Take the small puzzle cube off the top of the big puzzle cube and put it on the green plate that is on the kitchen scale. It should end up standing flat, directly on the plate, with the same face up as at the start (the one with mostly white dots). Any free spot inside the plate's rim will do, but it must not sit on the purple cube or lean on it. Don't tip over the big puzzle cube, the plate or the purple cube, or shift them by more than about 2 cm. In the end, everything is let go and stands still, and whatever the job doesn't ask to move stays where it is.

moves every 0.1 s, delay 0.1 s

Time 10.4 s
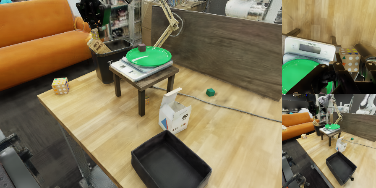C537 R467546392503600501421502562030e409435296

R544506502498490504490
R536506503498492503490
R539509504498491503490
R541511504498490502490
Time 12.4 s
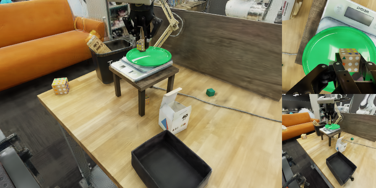C537 R503557395501600501412500548030e431447308

R508508504498497502490
R506506503499497502490
R505505502499497502490
R504505501
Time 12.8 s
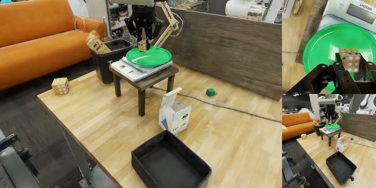C537 R504558396501600501412500547030e433449309

R503504501
R502502500
hold
hold
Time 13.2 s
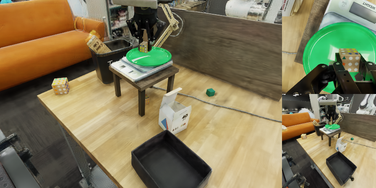C537 R505560396499600500411499546030e434450310

R498498500
R498499500
R498499500
R498499499
R498499499
R498499499
R498499499
R498499499
R499499499
R499499498
R499499498
R499499498
R498499499
R498500499
R498500499
hold
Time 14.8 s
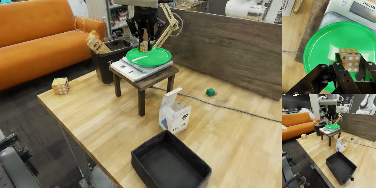C537 R505559396499600500411499546030e434450309

hold
hold
hold
hold
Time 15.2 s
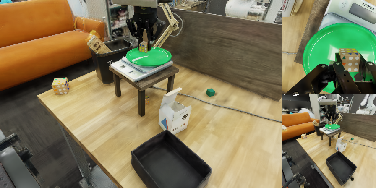C537 R505559396499600500411499546030e434450309

hold
R501503501
R500506501
R501507501
R501509501
R502511502
R503511503
R504512504
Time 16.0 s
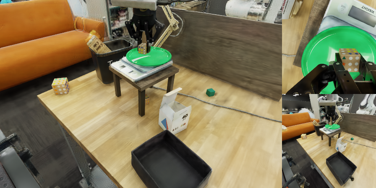C537 R504561395498600499411499546030e434450309

R505513505
R506513505
R507514505
R507515506
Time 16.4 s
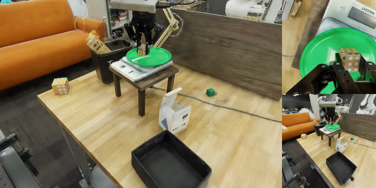C537 R503563395498600499411499545030e434450309

R507514506
R507515506
R507516505
R507515505
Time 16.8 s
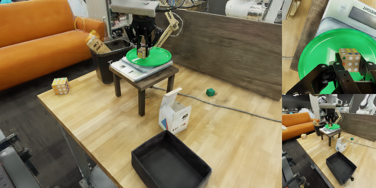C537 R503565395498600499411498545030e435451310

R508515505
R508515505
R508514505
R508515505
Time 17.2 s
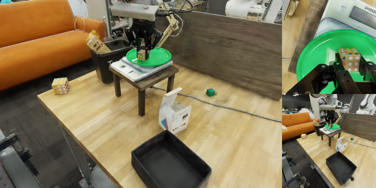C537 R503567395498600500411498546030e436452310

R508516505
R508515505
R508518505
R508521505
R500500500500500500490
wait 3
R500500500500500500540
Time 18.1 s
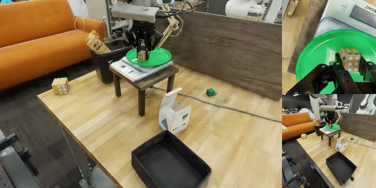C537 R503568395498600500411498546030e436452310

R500500500500500500540
R500500500500500500540
R500500500500500500531
R500500500500500500521
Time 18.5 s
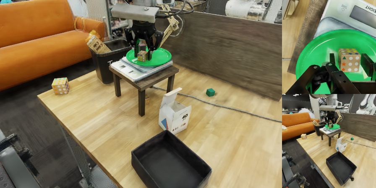C537 R503568395498600500411498546059e436452310

R500500500500500500511
hold
hold
hold
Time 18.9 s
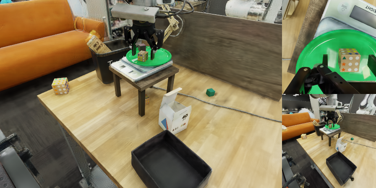C537 R503568395498600500411498546071e435451310

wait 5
R500491500
R500481499
R498466496
R496454493
R491450484
R487452477
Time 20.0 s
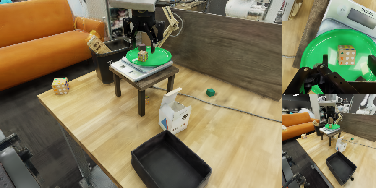C537 R503557393499600500411499546071e432448307

R489468479
R491484484
R494496492
R497503497
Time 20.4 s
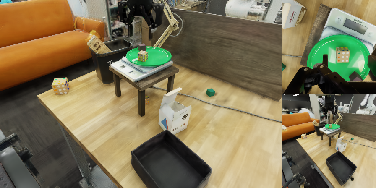C537 R500548388499600499412500547071e427443303

R499504500
R500503501
R501502502
R501501502
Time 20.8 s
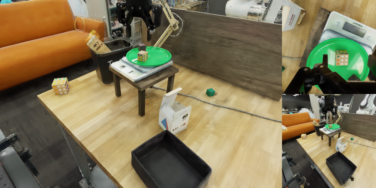C537 R499549388498600499411499546071e426442303

R501501503
R501501503
R501501503
R501501503
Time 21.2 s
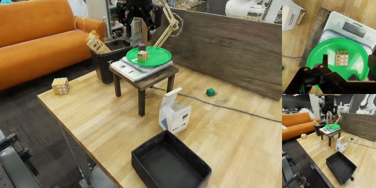C537 R499549388498600500411498545071e426443302

R501501502
R502501502
R502501502
R502500502
R502500502
R502499502
R502499502
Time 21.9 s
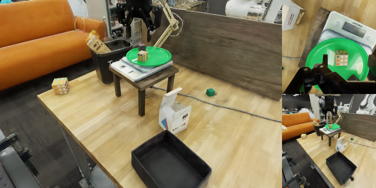C537 R499549388498600500411498545071e427443303

hold
hold
hold
hold
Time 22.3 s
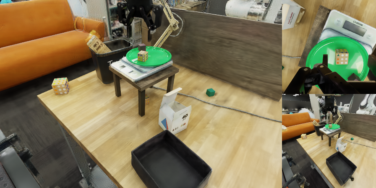C537 R500549388498600500411498545071e427443303

hold
hold
hold
hold
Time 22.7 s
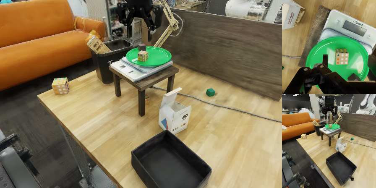C537 R500549388498600500411498545071e427443303

hold
hold
hold
hold
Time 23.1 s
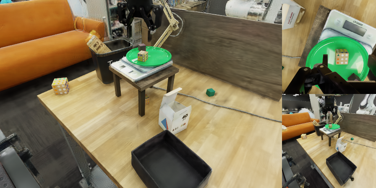C537 R500549388498600500411498545071e427443303

hold
hold
hold
hold
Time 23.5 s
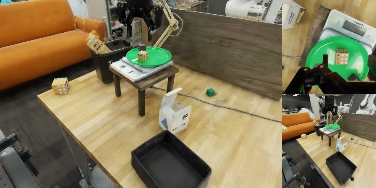C537 R500549388498600500411498545071e427443303

done
